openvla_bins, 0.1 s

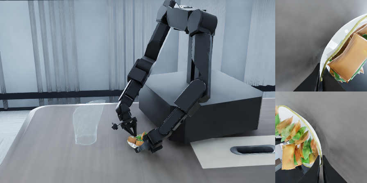R -18 249 1871, 44 88 -17, -39 36 84, 5. L 66 299 1765, -14 43 89, -49 -81 31, 4. Camera 906, 0 -94 -34

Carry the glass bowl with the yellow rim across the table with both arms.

128 129 130 130 128 128 46 129 128 129 128 128 128 47
